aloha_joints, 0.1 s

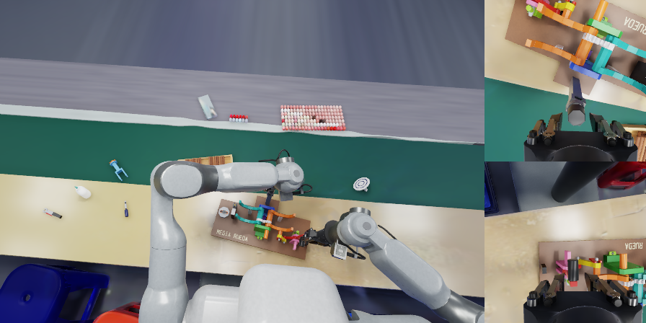R joints 59 3 -88 135 3 30 -77, 279 -205 194, 5 26 -97, 17 95 26, 33. L joints -56 -88 91 -89 -15 1 65, 477 -65 205, 20 5 -98, -23 97 0, 45. Camera 69 37 1256, 44 2 -90, 8 -100 1
[-0.981, -1.538, 1.585, -1.545, -0.267, 0.009, 1.129, 0.50, 1.023, 0.058, -1.539, 2.348, 0.054, 0.525, -1.340, 0.37]

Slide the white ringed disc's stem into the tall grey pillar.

[-0.987, -1.514, 1.589, -1.574, -0.198, -0.118, 1.086, 0.51, 1.023, 0.058, -1.539, 2.348, 0.054, 0.525, -1.340, 0.38]
